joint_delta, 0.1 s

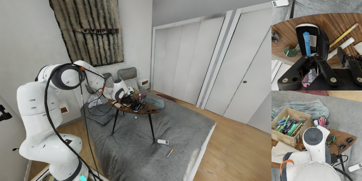R joints 18 12 -24 -129 1 165 -8, 645 -70 79, 44 -11 -89, -4 99 -14, 41. Camera -80 -462 614, 83 38 -41, 41 -91 -1

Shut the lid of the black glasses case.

R494517507517516499492501
